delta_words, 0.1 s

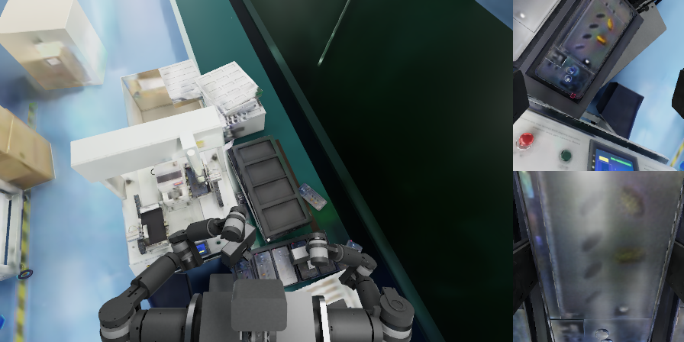R 234 1208 172, 2 99 -11, -96 -1 -27, 75. L -53 1100 151, 0 93 -38, -60 -30 -74, 86. Camera 1284, 1 89 46, 100 -1 0

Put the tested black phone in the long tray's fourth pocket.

R open 11 L right 0
